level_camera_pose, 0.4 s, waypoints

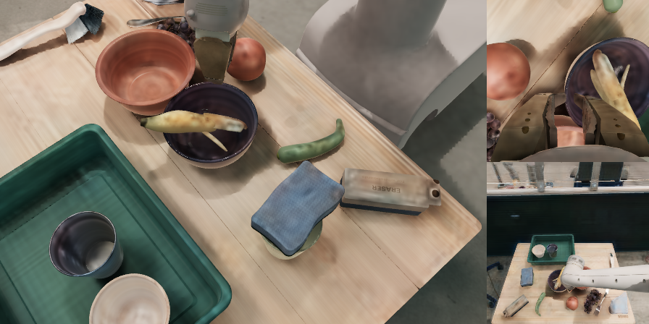R -39 514 417, -3 98 -21, -15 -21 -97, 31. Camera 597, 0 89 46, 100 0 0
R490628354497598479485479403031

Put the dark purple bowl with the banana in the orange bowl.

R490635353497598479484479403032
